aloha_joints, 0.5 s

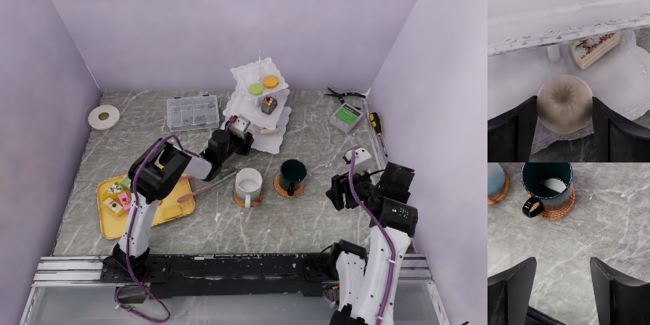R joints -22 36 48 -60 -37 -34, 181 -284 197, 72 36 -59, 45 -89 0, 59. L joints -36 127 64 51 0 0, 467 -34 56, 80 -58 -19, -59 -81 -1, 53. Camera -183 4 944, 52 -3 -86, -1 -100 2
[-0.624, 2.219, 1.122, 0.896, -0.002, 0.007, 0.59, -0.388, 0.636, 0.842, -1.051, -0.649, -0.594, 0.65]

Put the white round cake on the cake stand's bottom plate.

[-0.624, 2.294, 1.197, 0.885, -0.001, 0.005, 0.47, -0.388, 0.636, 0.842, -1.051, -0.649, -0.594, 0.65]
